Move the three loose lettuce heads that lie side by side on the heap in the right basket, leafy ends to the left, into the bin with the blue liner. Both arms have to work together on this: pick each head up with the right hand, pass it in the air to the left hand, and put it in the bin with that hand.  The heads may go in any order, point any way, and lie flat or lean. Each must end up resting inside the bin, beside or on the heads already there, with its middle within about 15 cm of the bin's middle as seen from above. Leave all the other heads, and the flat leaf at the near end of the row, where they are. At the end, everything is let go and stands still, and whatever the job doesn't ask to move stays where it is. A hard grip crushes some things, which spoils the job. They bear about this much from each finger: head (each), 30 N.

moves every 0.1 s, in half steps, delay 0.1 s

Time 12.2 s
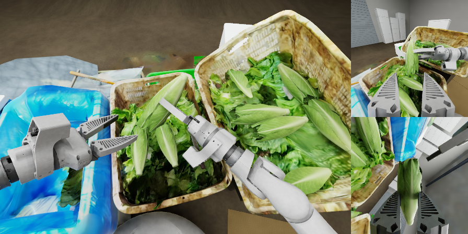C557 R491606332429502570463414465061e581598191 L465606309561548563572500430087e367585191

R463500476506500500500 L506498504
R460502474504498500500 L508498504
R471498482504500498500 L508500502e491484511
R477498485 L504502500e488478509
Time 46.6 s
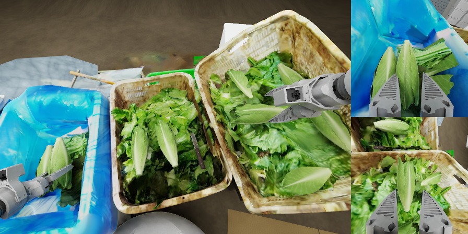C557 R587620335496589545494455589084e598561214 L378678297502577564596480521080e363580165

R495542514490500499500 L500482496
R493532516e487498523 L500478494
R497528512498500500495e497492510 L500470494
R501510516502500500495 L500466494
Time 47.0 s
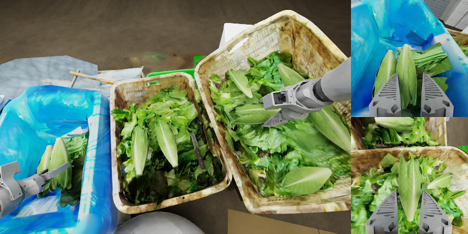C557 R586630337497592539494461592081e594563219 L377673298503576565596479521080e362579164

R501504514502500500495 L500460494
R498510506500498500495 L500456494
R500508504500498500495 L500450494498504502500
R500506502500500498495e504488502 L500446494498506504500
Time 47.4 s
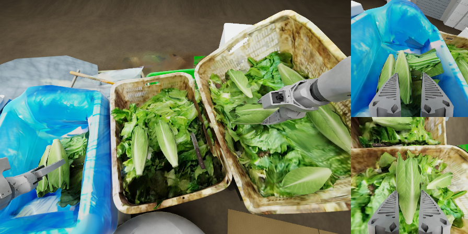C557 R587631339496592540494460592073e594563220 L377663298503576565596479521080e361576163

R498506502500500498495e506484500 L500446494498506504500
R502490508502500500495 L500446496500508506500
R502492506502500500495 L502444496500510506500
R502498502500500500495 L506446496500512506500
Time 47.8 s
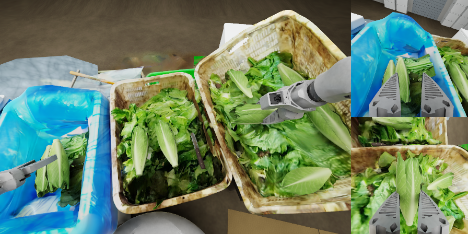C557 R586632339497592539494460592067e594561220 L377652298503576565597481517080e359573162

R500500500500500500495 L508446498500512506500
R498500500500500500495 L514446499502512506500
R498500500500500500495 L520448501502514506500
R498500500500500500495e506484500 L526450501502514506500
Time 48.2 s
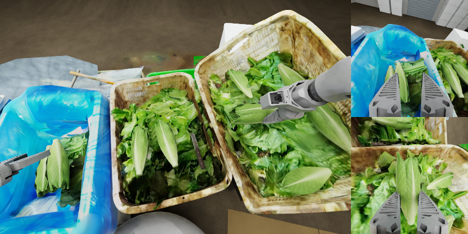C557 R587632339497592540494460592062e594561220 L378639299506574567598484509080e357568162

R500500500500500500507e508482500 L534452504502514506500
R498496500 L538454506504516506500
R498488500 L540456508504516506507
R498476500 L546460507504516506507e489464513
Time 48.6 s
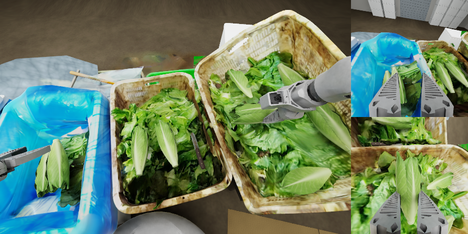C557 R586632339497592540494460591061e595559220 L385629300510573568599487499080e355564164

R498456506504496502500 L550464507504516506500e489464513
R499438512512494505500 L552468507506516504500
R495430516516490507500 L552474507506516502500
R495428518518486507500 L548476507506516504500
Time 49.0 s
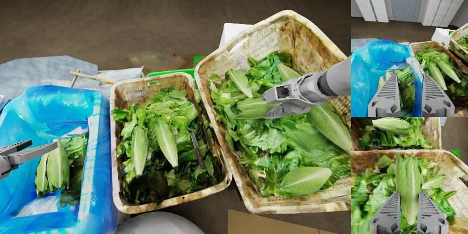C557 R585623341493590544492456589061e597557219 L396621302516570569599490487086e353558167

R495444514516488505500 L536482506504512504500
R487446519518488507500 L536482506504510502500
R475444521521486509500 L542482508506512502500
R479450519518488507500 L538484506506512502500
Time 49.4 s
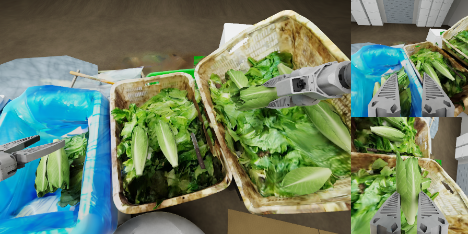C557 R582610345484582554486444582061e600554215 L404617303521568570597492478086e353557169

R469458520520486507500 L540484506506512500500e496488508
R455458527525482509500 L548482507506514500500
R465472518518486507500 L538490504504512502500
R459482516518486507500 L538486506506512502500
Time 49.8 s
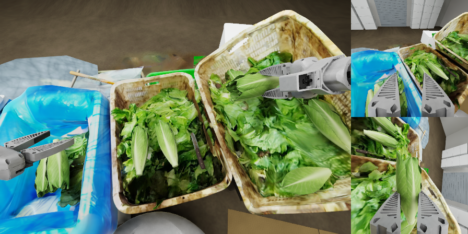C557 R574601350473572564481431570061e602553211 L413614305527565571595493469086e352555171

R443482519525484509500 L548484507506514500500
R455492513518488505500 L538488504506512500500
R454502507518488503500e499524488 L536486506506512502500e503512512
R438500509524482505500e497532486 L548488505506514500500e503512516
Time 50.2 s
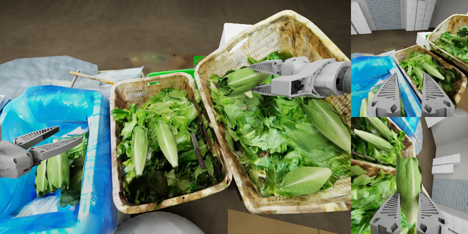C557 R565596355464560571479420557061e602555209 L421612306533563570592495461086e352554173

R446528495514484505500 L536484506506510500500
R448524495514486505500 L536486506506510500500
R436510502524484505500 L546488505506514500500
R444514495518486503500 L538488506506510500500
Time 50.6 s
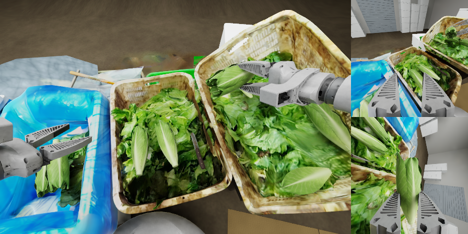C557 R553597356454548575476412541061e602560207 L429610306540560570588496453086e353555176

R443520489516488503500 L537486508506510500500e503516514
R433516492524486503500e489540491 L544488508506512500500e505520518
R443520489518486501500e486542493 L538486506506510498500
R439534479514486503500 L536488506506510498500
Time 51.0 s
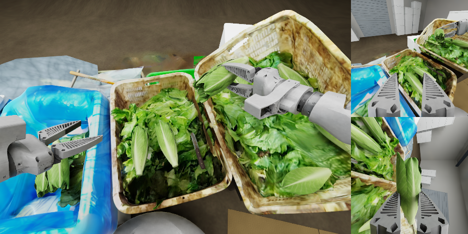C557 R542597356447535577474407524061e600565205 L438608308545557568584497446086e353556180

R433526480520486501500 L544492506506512498500
R437516481520488501500 L538488506506510500500
R439518481520488501500 L537486508506508500500e505516518
R433516478522488499500e482538493 L540488508506508498500e507522520
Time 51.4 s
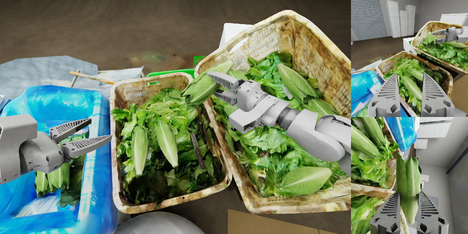C557 R530601352440524576472404508061e598571204 L446607308551554567580498440086e354557183

R431518476520488499500 L540490506506510498500
R430520470518490499500 L536492504504508498500
R430516470520490497500 L536492506504506498500
R428514468522490497500 L535490508506506500500
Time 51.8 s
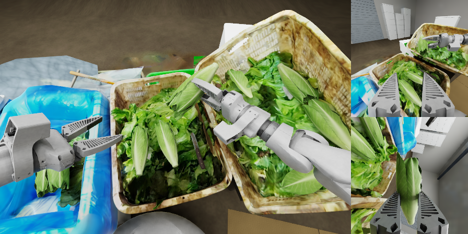C557 R516603347434514574470405491061e595578202 L454607309556552565577498436086e355560187

R453508479512494497500 L520490507
R455506476510496497500 L518492505502504498500
R444506469516494495500 L522498505502504498500
R432510460518492495500 L524494507504504500500
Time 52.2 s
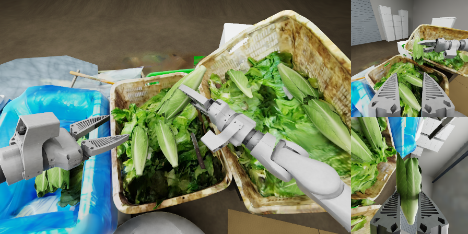C557 R506605343431508572467408479061e593581200 L459606309558550564574499433086e356561190

R455506474512496497500e487524489 L516494505
R454502472510498497500e487522485 L512494503
R444504463512498495500 L514500503502502500500
R436506458514496495500 L514504501
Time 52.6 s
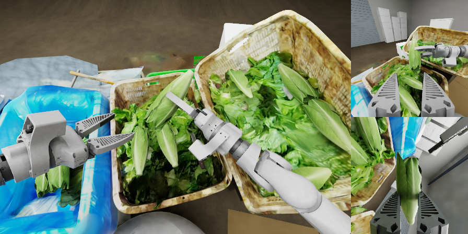C557 R497605338430504571465411471061e591585198 L463605310559549564573500432086e356563192

R456506472508496498500 L510502501
R462502474506498498500 L506500504
R464498474508498496500 L504500504500502500500
R462502472506498498500 L504502502
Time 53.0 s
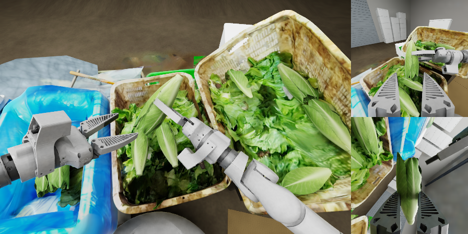C557 R487606331429501570463415463061e589589195 L466605310561548563572500431086e357564194

R471502478 L502504502
R475502481502498498500 L502504502
R479500485 L500504502
R483500487504500500500 L496504500
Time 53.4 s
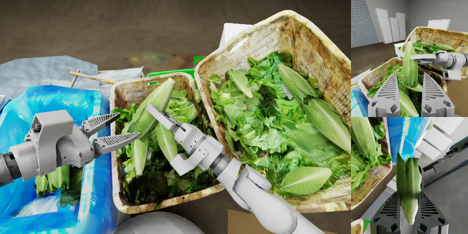C557 R483606327428500570461416461061e589590193 L467605310562548563571500430086e357564195

R483500487 L494506500
R485502487 L494506500
R485500491502498498500 L496506500
R485502491 L496506500
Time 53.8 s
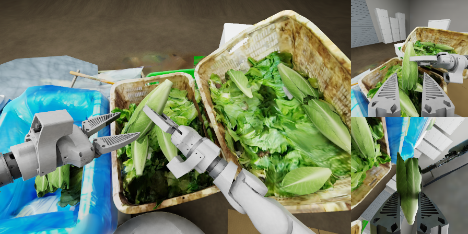C557 R481606326429499570461417460061e588591193 L467605310562548563571500430086e357564195

R487498491 L498504500
R490496493
R492500494
R494502494
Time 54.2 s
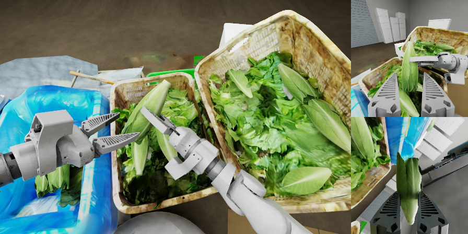C557 R479606325428500570461418459061e588591192 L466605310561548563572500430086e357564195

R496500494
R496500496
R496502498
R496502498
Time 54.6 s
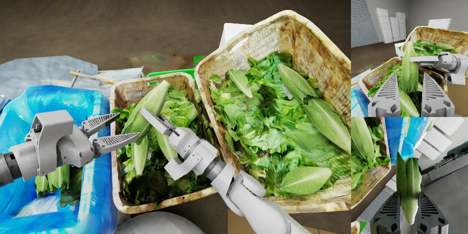C557 R479606324428500570461418459061e588591192 L466605310561548563572500430086e357564195

hold
hold
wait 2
L517512515500500500495
L530522526500500500495
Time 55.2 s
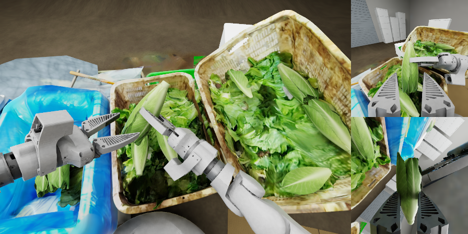C557 R478606324428500570461418459061e588591192 L467607311561549563572500430085e358565195

L526504527502500498495
L521500525502500498495
L519506523502500500495
L519502521502500500495
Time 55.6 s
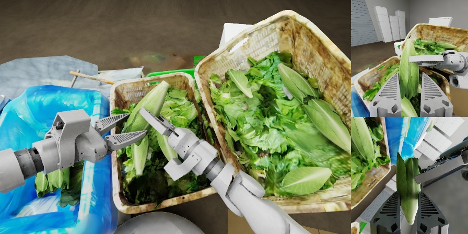C557 R478606324428500569461418459061e588591192 L472611315561549562572500430076e361569201

L515500519502500498495
L511498513502500498495
L513496509500500498495
L513494509500500498495
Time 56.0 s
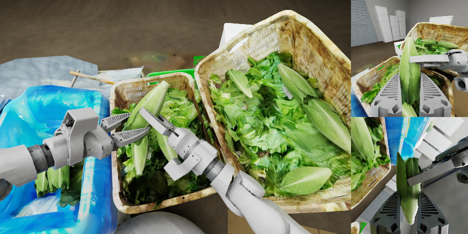C557 R478606324428500569461418459061e588591192 L474613317561549562572500430067e363571204

L509496512502500500495
L509498510502500500495
L510498507500500498495
R498498496 L510500507500502498495
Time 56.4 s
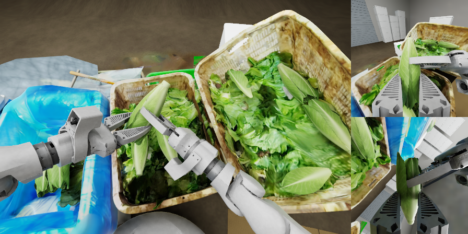C557 R479606324429500570460418459061e588591192 L475613319561549563572500430061e364572206

R496498494 L508498506500504498495
R492496494 L504494504498504496507
R492494492 L500490498
R492496492 L500488498
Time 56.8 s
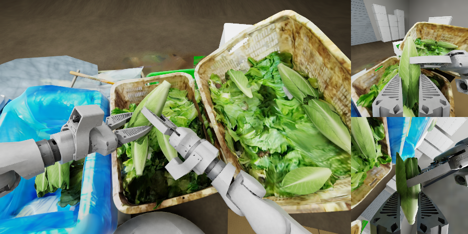C557 R479607325429500570460418459061e588591192 L476614319562550561570498429060e365572207

R492496494 L502490500
R494498496 L504492500
R494498496 L504492500
R494498496 L504492500
R496498496 L504492500
R496500496 L504492500
R496500496 L504492500
R496498496500498500540 L504492500
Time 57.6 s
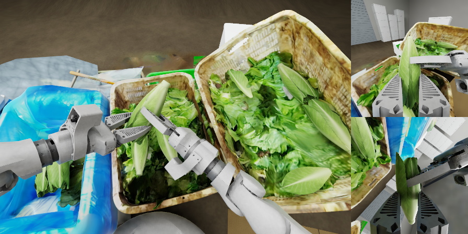C557 R479606325429500570460418459061e588591192 L475614319562550561570498429060e364571206

R496498494500498500540 L504492500
R500502498500500500526 L504490502
R502504500500500500507 L504492502
R514504491 L504492500
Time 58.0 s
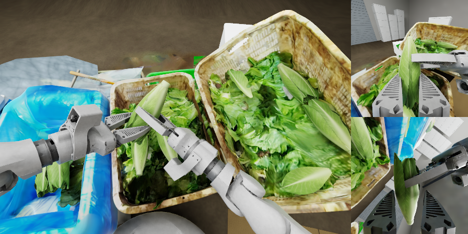C557 R478605324428499569461418458101e588590192 L475614319562549560570498429060e364571206

R523504481 L502494502
R544502469 L488500501
R558502463 L472504500
R544508471 L472510500
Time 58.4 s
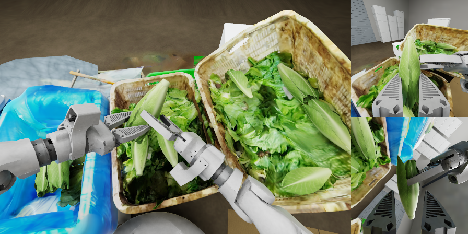C557 R484605319428499569461418458102e592587189 L475612319563548560570498429060e364570205

R549510479 L464514498
R565502482 L452512497
R575504484 L440516497500496502500
R547508489e515480477 L462516496
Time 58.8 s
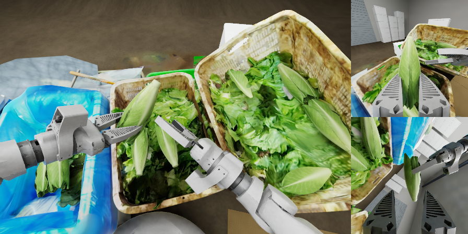C557 R494605315427498569462418458102e598580184 L467613319563548561570498429060e360567201

R540508500e505494482 L457518490496492502500
R542516498 L439514489494488502500
R552512503 L425520488494486504500
R536506504 L453520491496490502500e492496470
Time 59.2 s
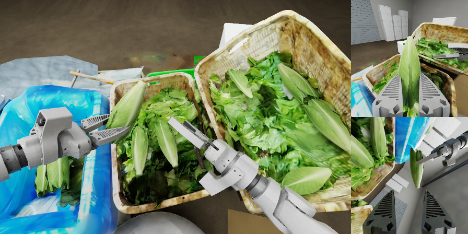C557 R504605315428499569461418458102e601576181 L456614318559550564575497433060e357564195

R522504505 L453520487496488504500e494500468
R520502507e495510490 L437518483494482504500
R525500509e493514488 L427528478490480505500
R512516497 L453530481490488505500
